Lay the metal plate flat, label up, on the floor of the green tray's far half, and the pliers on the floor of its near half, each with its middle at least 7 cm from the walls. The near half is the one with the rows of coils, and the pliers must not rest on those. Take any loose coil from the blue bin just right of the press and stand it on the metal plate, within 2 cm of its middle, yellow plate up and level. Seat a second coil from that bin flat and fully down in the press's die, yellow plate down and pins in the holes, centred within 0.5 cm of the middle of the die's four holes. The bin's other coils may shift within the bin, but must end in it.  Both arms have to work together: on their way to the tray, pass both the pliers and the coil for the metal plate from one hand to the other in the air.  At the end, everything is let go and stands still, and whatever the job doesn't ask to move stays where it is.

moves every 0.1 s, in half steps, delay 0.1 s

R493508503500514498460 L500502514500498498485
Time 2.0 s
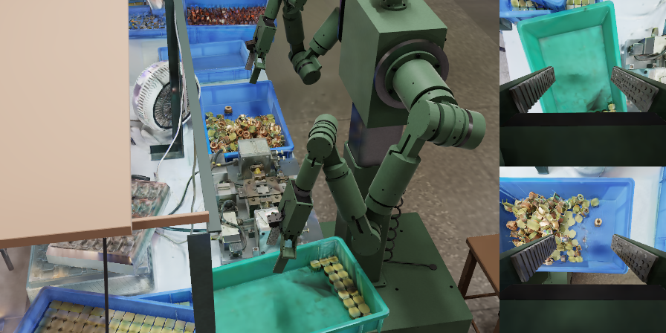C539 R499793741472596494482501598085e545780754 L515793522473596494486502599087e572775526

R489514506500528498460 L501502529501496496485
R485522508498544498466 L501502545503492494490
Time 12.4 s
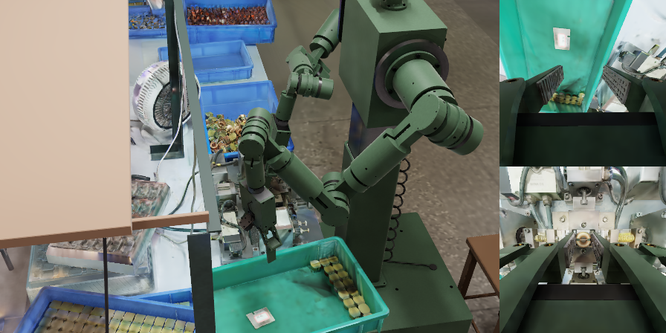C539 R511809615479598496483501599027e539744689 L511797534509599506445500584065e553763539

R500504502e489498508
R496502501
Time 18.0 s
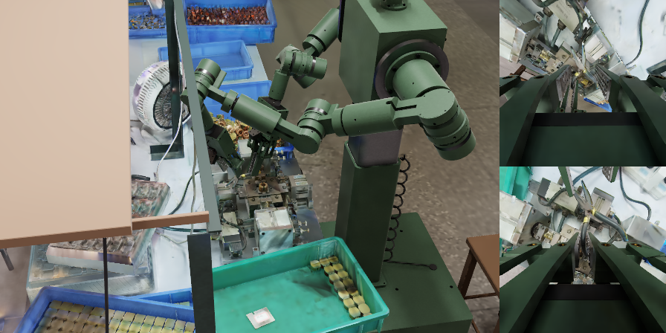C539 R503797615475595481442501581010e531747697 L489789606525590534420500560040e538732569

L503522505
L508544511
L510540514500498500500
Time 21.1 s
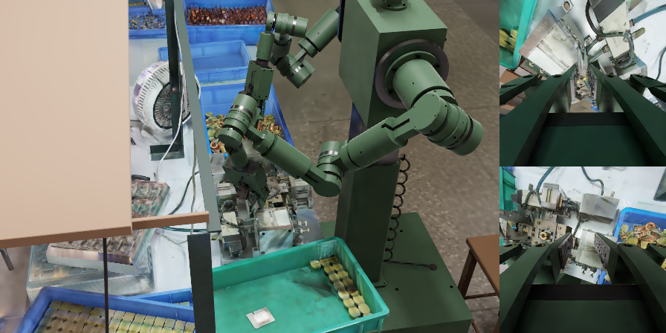C539 R498789652483594472462520590037e528763722 L508798578519590538410500544017e551760559

R475510618486520488500e522542575 L514504375500494500490
R475510618486522488500e527538571 L506504373
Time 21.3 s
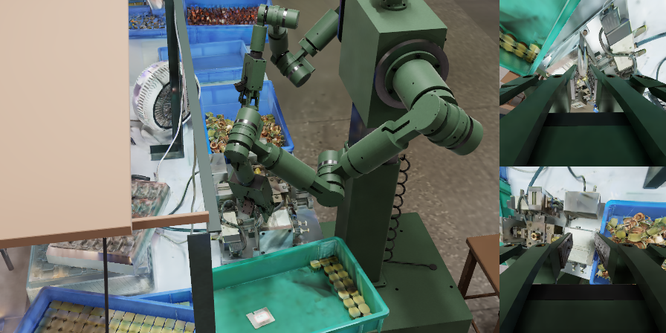C539 R496790665486594468470527592037e529767731 L511799565518590539409500542017e552762552

R475510616486522486500 L504504373500496500490
R475510618486520486500 L504506373500494500490
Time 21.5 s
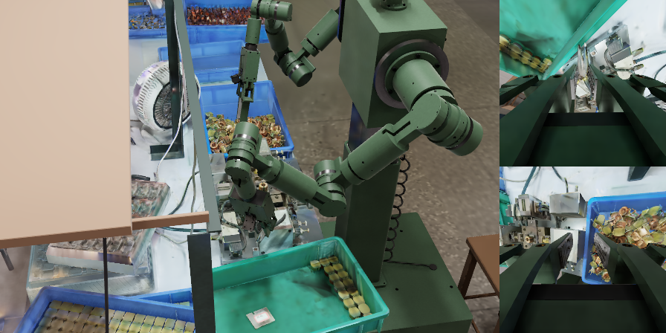C539 R493791677488593464479533592037e532771739 L512799552518590539409500541017e552761542

R475510618488520488500 L525524384500484500490
R475510619488522488500 L547542394500474500490
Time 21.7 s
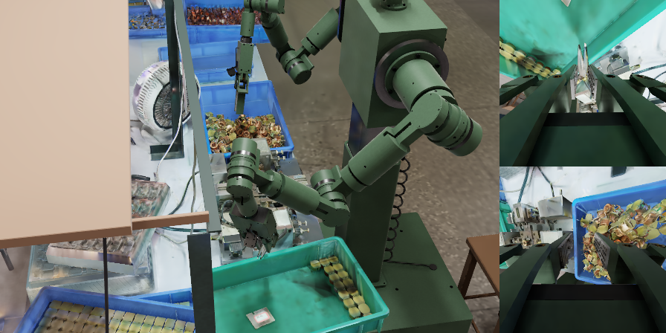C539 R491793690490591460488539591037e534773747 L513801538516590540407500538017e553761534

R473516617488518488500 L571562426500464500490
R471524615489516490500 L587574451498456500490
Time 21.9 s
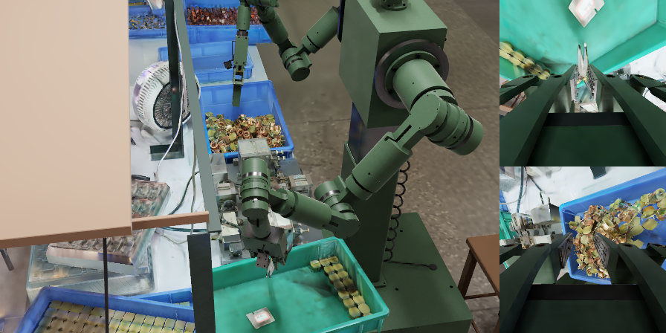C539 R488794702491590457496543590037e536775754 L519806529511590542404499527017e559766529

R472532613491514492500 L590578468500456498490e606572511
R472540611495510493500 L585576475500458498490e605562517
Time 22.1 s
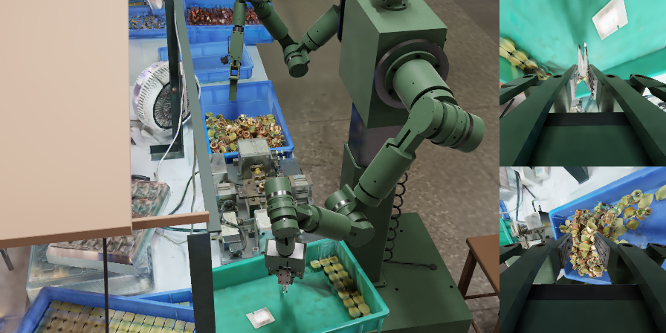C539 R485797714492588454503547588037e539775762 L528814524504590543401499511017e569773530

R470550609497506495500e524500551 L559572483500472498490
R469556604e525498549 L534568493500484498490
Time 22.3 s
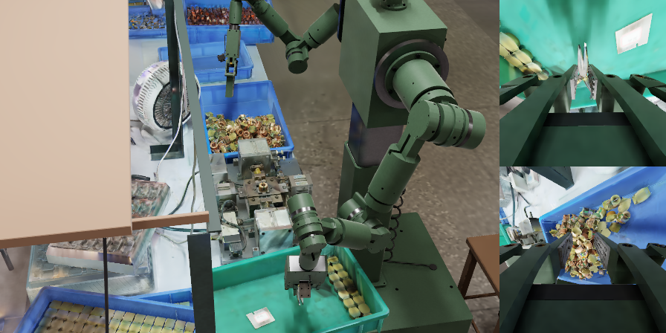C539 R481801726492588452506548588037e542775768 L535821522498590543400500497017e579779532

R471564593 L517554497500494500490
R472572585 L508542499
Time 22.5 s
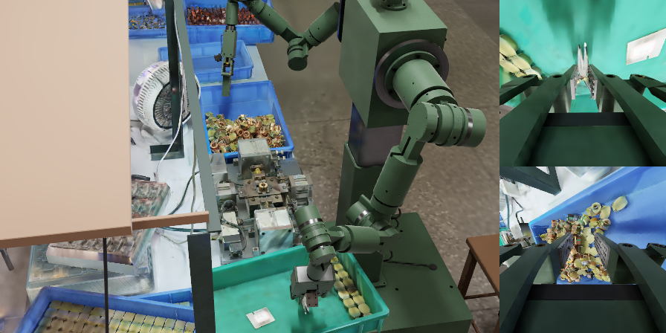C539 R478808736492587452506549587037e544775773 L538828521496590543400500492017e585782533

R482568538 L502528500
R491562494e526504516 L502520500
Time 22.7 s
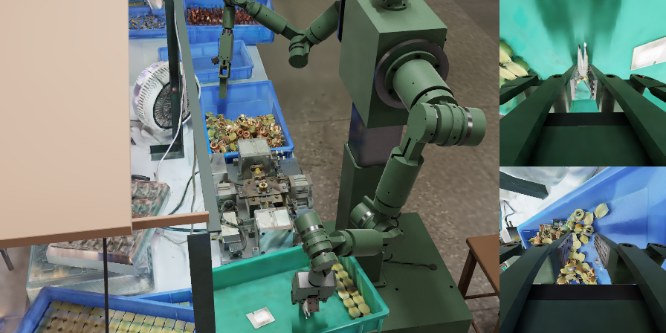C539 R475815743492587452507549587037e546775777 L538832521496590543400499492017e587783534

R498536488e518502515 L502510500
R504510501
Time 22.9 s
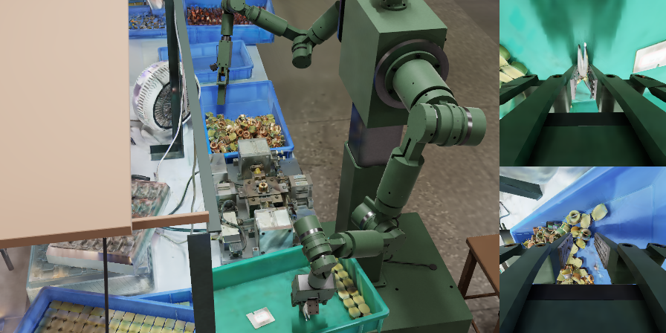C539 R474821742492587452507549587037e548775778 L538834521496590543400500492017e588783534

hold
hold
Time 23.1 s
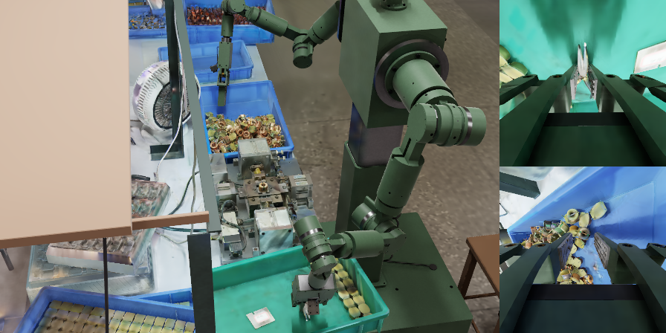C539 R474822742492587452507549587037e549775778 L538834521496590543400500492017e588783534

R498520489 L500502500500500500522
R497542479 L500502500500500500522
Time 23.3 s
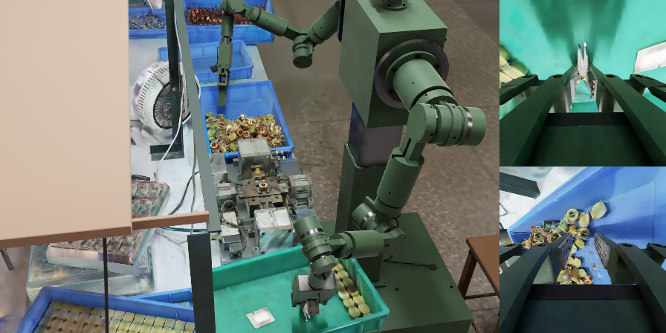C539 R474822742492587452507549587037e549775778 L538834521496590543400500492018e588783534

R501538482 L500478490500500500519
R500528486e513496518 L501454480500500500505
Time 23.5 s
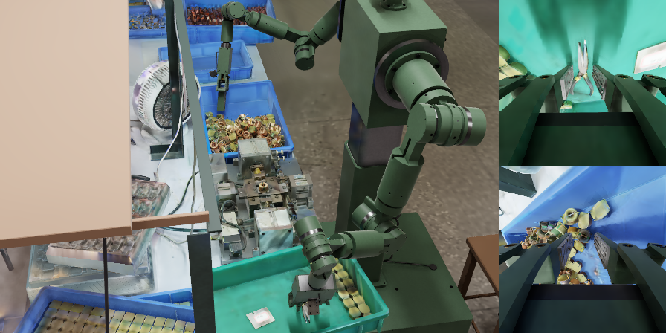C539 R474827740492587452507549587037e550776777 L539833521496590543400500492035e587783533

R500520490e512492526 L500446474
R503518496 L498448473
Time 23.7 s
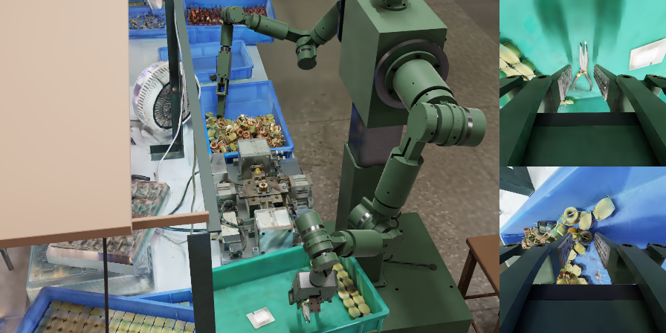C539 R474829738492587452507549587037e551776778 L539828518497590543400500492037e585781531

R501510496500500500483 L496470485
R500502498500500500483 L497492495
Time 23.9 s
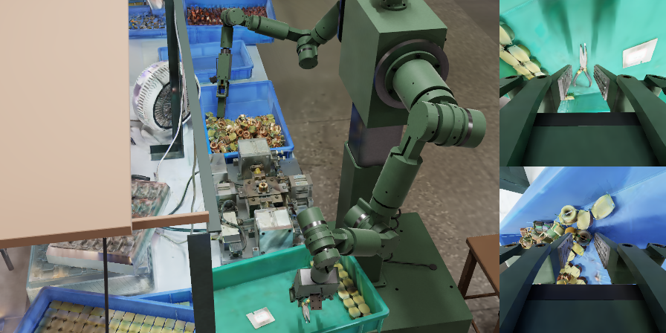C539 R474831738492587452507549587035e552776779 L539823516497590543400500492037e583780529

R500500500500500500488
R500500500500500500491
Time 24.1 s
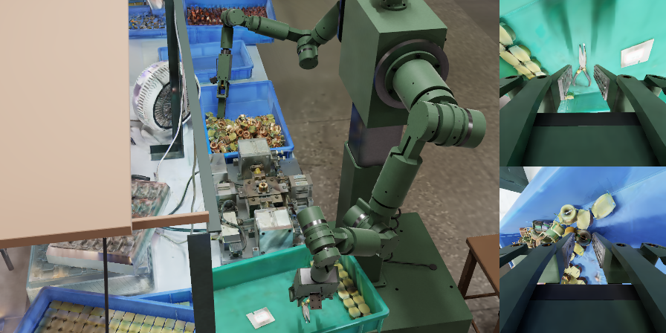C539 R474831737492587452507549587029e552776779 L539823516496590543400500492037e582780529

R500500500500500500491
R500500500500500500491
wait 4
R503492507 L487488504502502500500
R506486513 L474474508504506499500
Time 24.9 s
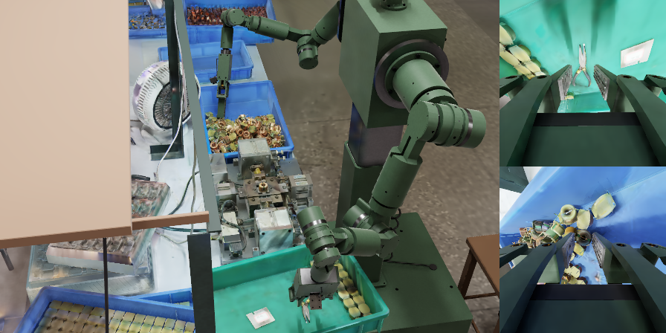C539 R474831738492587452507549587029e552776780 L538822516496590543400500492037e581779528

R504464511 L460458510508510499500
R505444505e493482529 L449448512510512500500
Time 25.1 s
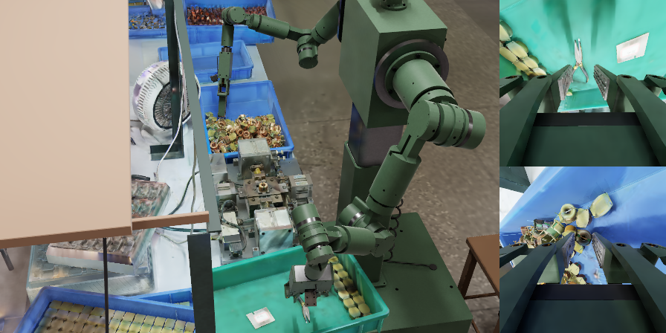C539 R475828739492587452507548587029e552775781 L535819517498589545400501495037e577777527

R510416487496504497490e482478525 L441440515512512502509
R516398474491506492490 L436434518512514502509
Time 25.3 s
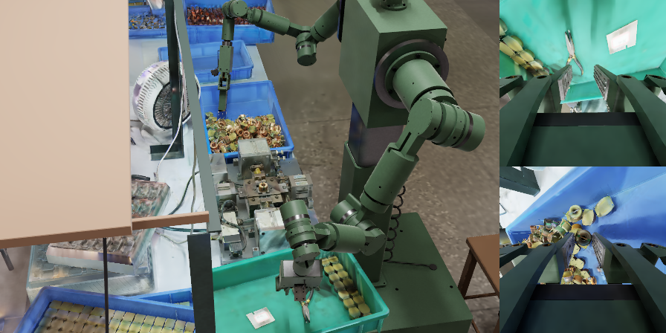C539 R476821738493587451508549587030e550773783 L529813519501587549400501500038e571773524

R518408438480512485490 L439436529514514500507
R521424408472516475490 L441438539516512499500
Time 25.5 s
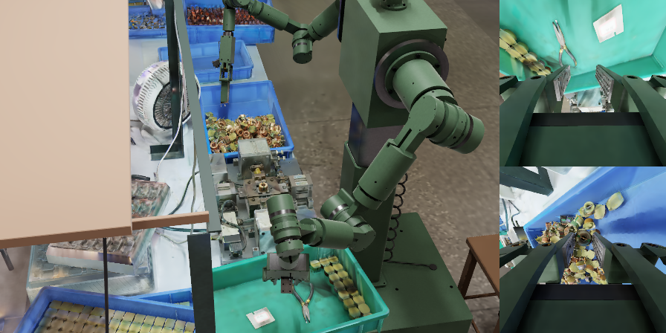C539 R478811734495585447514553584030e547772783 L523806521503584553400500505044e564767523

R524436390468518473490 L449446555518508499500
R522444386466520472490 L455452566520506499500e466468507
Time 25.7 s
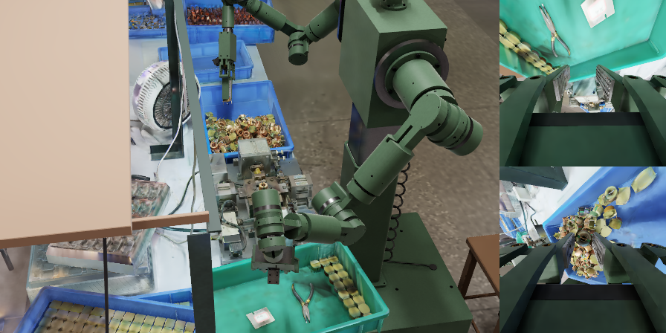C539 R481803723499579438525560576030e544773778 L517800526506581559400501509045e558762522

R525456384466518472490 L465462577523502498500e477482517
R525462382466518472490 L475470581521500495500
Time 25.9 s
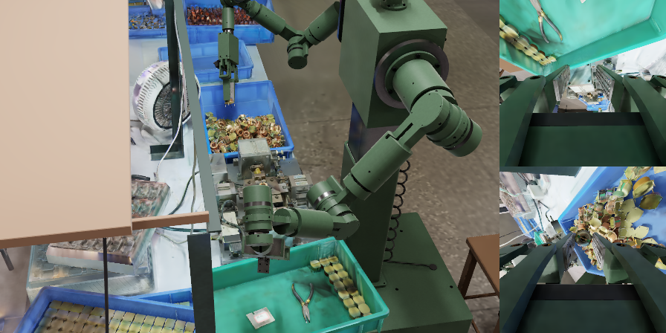C539 R483797711502570429537566566030e544775773 L513795534507576565401501510045e555759524

R526470379468518471490e523534423 L480474586521500495500
R526474379468518471490e534534416 L480476588523500498500
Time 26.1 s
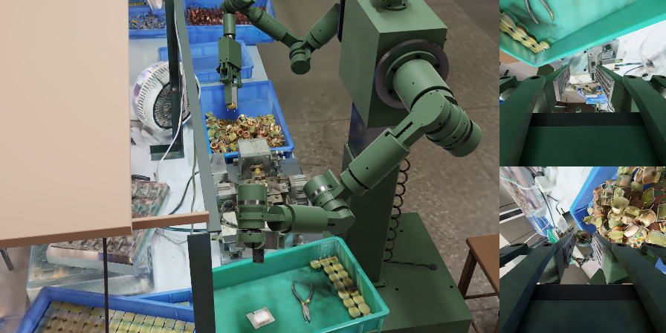C539 R486794698504560420549568554030e546778766 L510792543508570571401502510045e552758528

R526474377466518472490 L479476590523498498500
R528476377466518472490 L482476588523498496500
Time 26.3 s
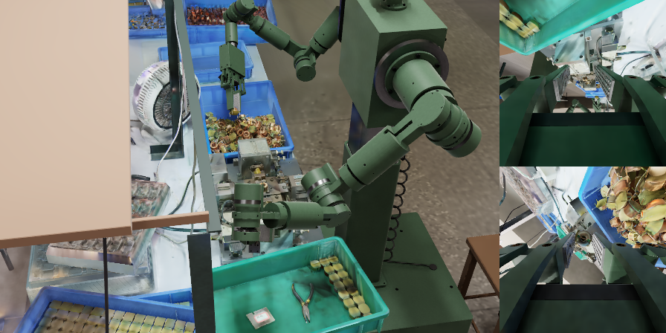C539 R488791685504550413560568542029e550782757 L508790552509564577401502510045e551758533

R528478377468518471490 L482476588523500496500
R526480379468518471490 L482476588521500495500
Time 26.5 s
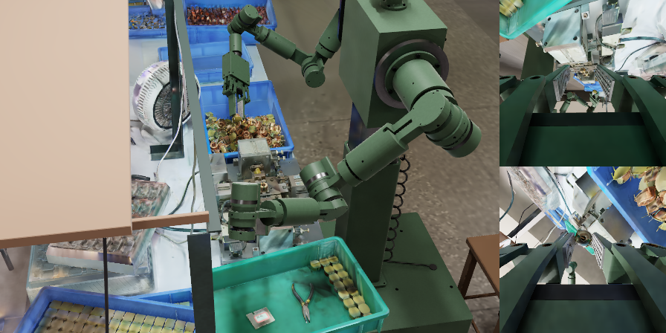C539 R491788671502538408570566529029e556785749 L506787562509557582400503509045e550758538

R526484377470516473490 L481478590521498495500
R526488375470516473490 L481478590523498496500e505508541
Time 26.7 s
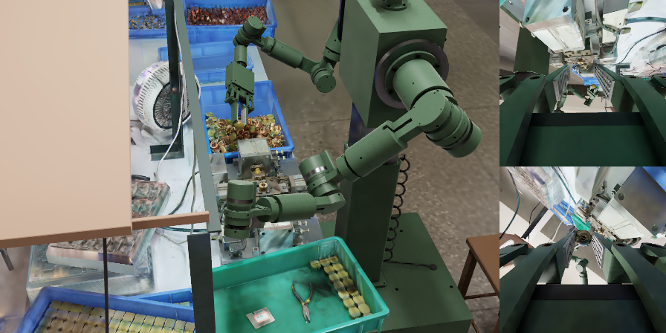C539 R493786658499527404578561516029e564786740 L504785571510550586400504509045e549757543

R526490375470516473490 L488484589523498496500e510512540
R526494377472514475490 L492490590521500495500
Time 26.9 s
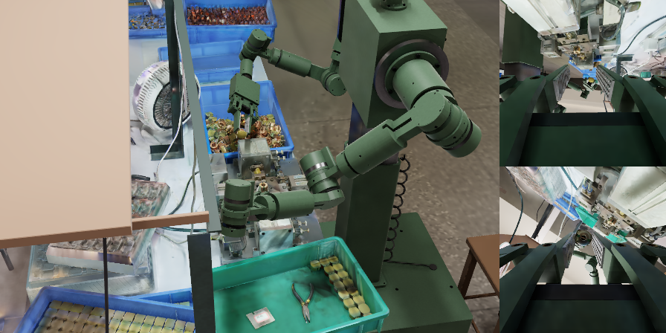C539 R495784645495516401584554504029e572786731 L502782581510542590400505508045e550758547

R524496378474514475490e573474414 L494494586519500497500
R524498378474514475490e567470426 L497500581519498497500
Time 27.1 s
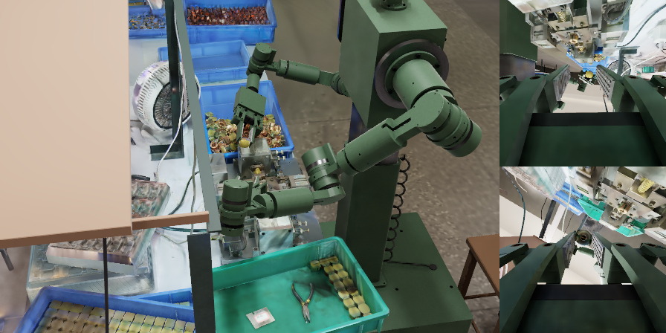C539 R497784632490507401589546494029e580784722 L501781590510535593401505509045e551759552

R520498402479512480490 L499502567515498496500
R516500426484508485490 L502502551511500498500
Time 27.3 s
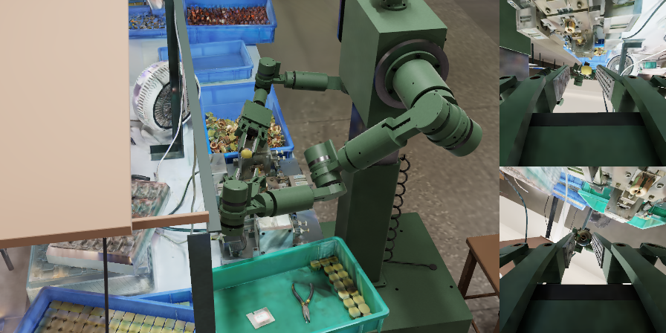C539 R499784620485498401592537485029e586781714 L500781599509529595401506508045e552760557

R508498461491504492490e515496494 L502502527
R504498490e502504511 L501502506
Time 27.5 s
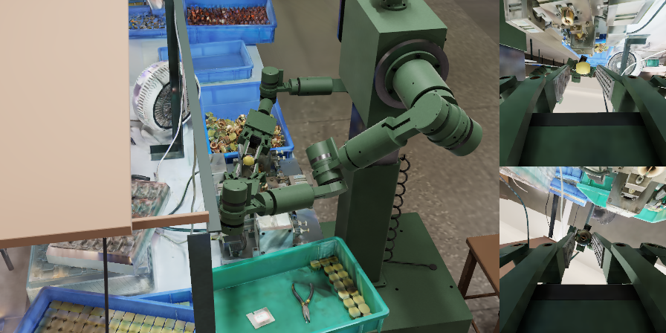C539 R501783613482494402593533481029e589780711 L500781603510526596401507508045e553760559

hold
hold
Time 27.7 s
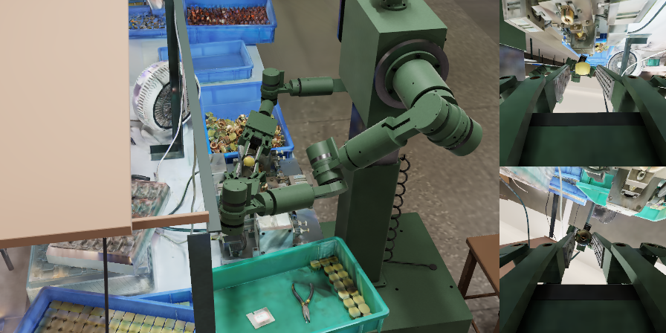C539 R501783612482494402593532481029e589780712 L500782603510525596401507508045e553761560

hold
L502504514
L501508529
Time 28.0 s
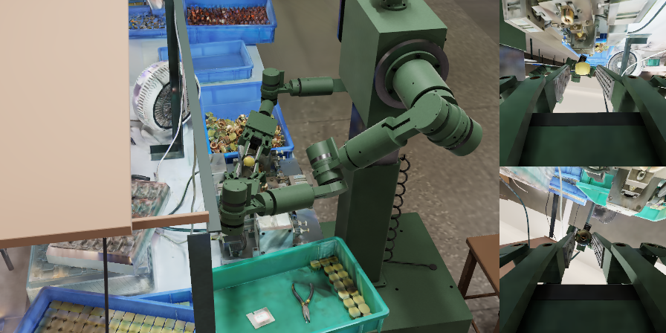C539 R501783612482494402593532481029e589780712 L500782604510525596401507508045e553761560

L502506525500502500500
L503504517
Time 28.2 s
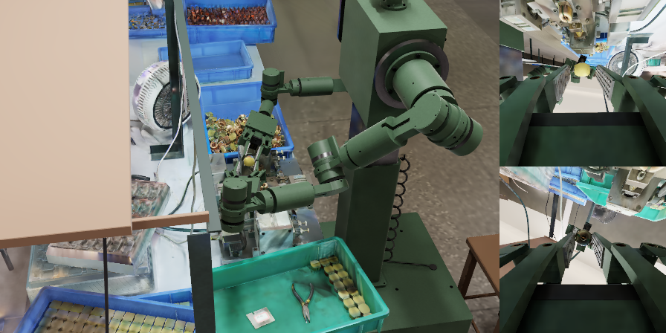C539 R501783612482494402593532481029e589780712 L501782607510525596401507508045e554761562

L502504512
L502504512
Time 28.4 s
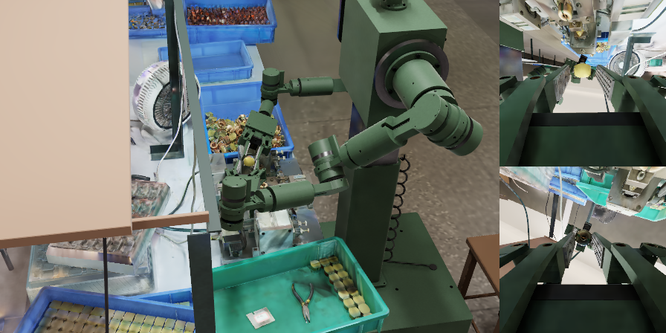C539 R501783612482494402593532481029e589780712 L501783608510525596401507509045e554761563

L501502508500500502477
L500500502502500502477
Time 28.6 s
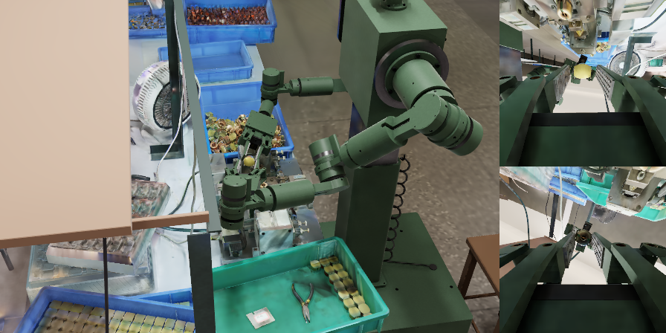C539 R501783612482494402593532481029e589780712 L501783610510525596401506509041e555761564

L500500500500500500485
L500500500500500500494
